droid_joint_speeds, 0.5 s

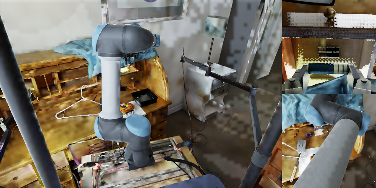R joints -205 -74 89 -118 -78 138, 665 -109 320, 29 9 -95, -32 95 -1, 46. Camera -622 163 816, 83 -23 -51, -27 -96 0

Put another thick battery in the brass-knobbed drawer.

[0.02, 0.07, 0.05, -0.13, 0.00, 0.02, 0.93]
